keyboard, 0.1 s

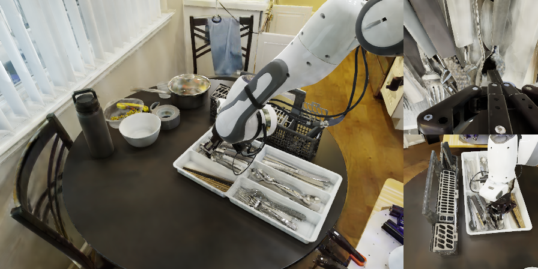R 17 702 727, -36 93 11, -59 -13 -79, 0. Camera 742, -1 64 76, 100 1 0

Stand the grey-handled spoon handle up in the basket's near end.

> d7 r6 s5 z24
